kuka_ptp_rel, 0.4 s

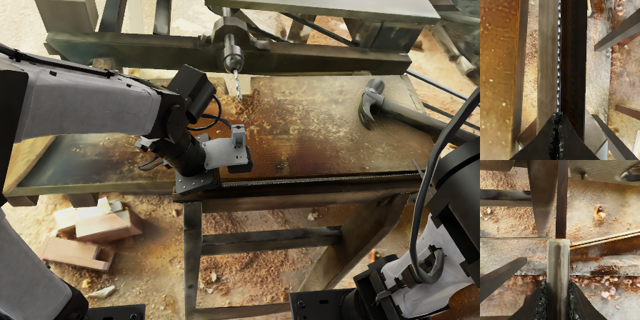R joints -81 79 38 -43 -25 -82, 105 -421 43, 42 -1 -91, 3 -100 3, 15. L joints -33 96 51 -32 20 51, 234 -2 40, 0 -41 -91, -100 -5 3, 2. Camera -86 5 585, 57 -9 -82, -8 -100 5

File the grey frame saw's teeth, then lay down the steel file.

R: PTP_REL {A1 4.84, A2 0.47, A3 0.53, A4 1.23, A5 1.60, A6 5.00}
R: GRIP(0.0)
L: GRIP(0.0)
